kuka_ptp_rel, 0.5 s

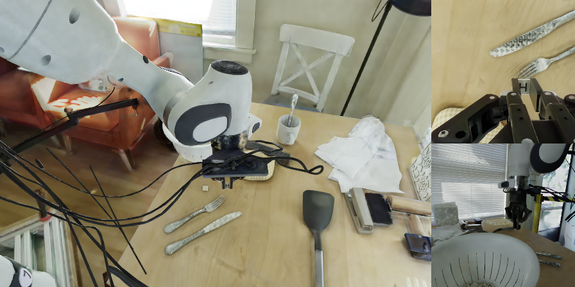R joints -8 14 7 -127 -5 141 -58, 546 -11 144, -1 -1 -100, -88 47 0, 17. Camera 328 -348 688, 35 63 -70, 87 -50 -2

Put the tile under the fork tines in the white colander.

PTP_REL {A1 3.68, A2 -0.36, A3 1.80, A4 3.01, A5 -0.18, A6 -3.51, A7 5.36}
GRIP(0.0)
